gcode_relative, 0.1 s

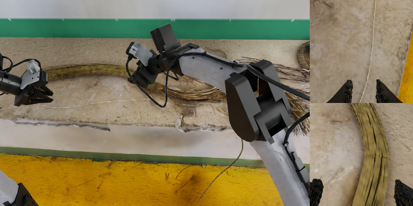R 483 117 64, 25 74 -63, 96 -29 4, 78. L 366 396 66, 18 -58 -79, -96 -30 0, 27. Camera -24 -15 646, 54 8 -83, 7 -100 -5

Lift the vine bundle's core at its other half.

T1 G91 G1 X0.2 Y0.2 Z-0.3 A0.0 B0.0 C0.0 S78.5
T2 G91 G1 X-1.2 Y-1.7 Z-0.1 A0.0 B0.2 C-0.2 S27.6
